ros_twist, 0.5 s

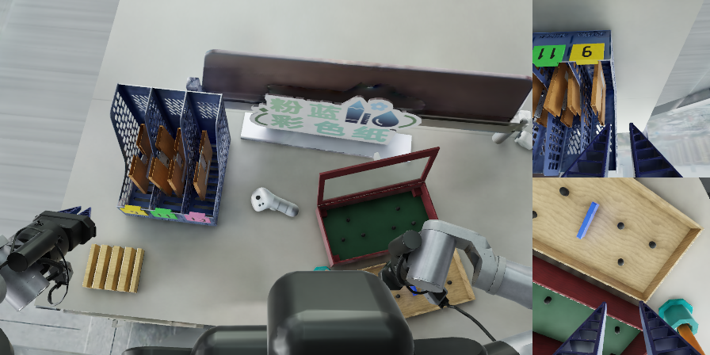R 222 -241 107, -2 0 -100, -70 71 1, 35. L 353 454 242, 55 -8 -83, 14 99 0, 21. Camera 71 49 1255, 33 0 -94, -2 -100 0

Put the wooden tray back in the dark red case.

right_twist: {linear: {x: -0.048, y: -0.156, z: -0.058}, angular: {x: 0.00, y: -0.03, z: -1.03}}
right_gripper: {position: 0.036}
left_twist: {linear: {x: 0.000, y: -0.001, z: 0.000}, angular: {x: 0.00, y: 0.00, z: 0.00}}
left_gripper: {position: 0.022}
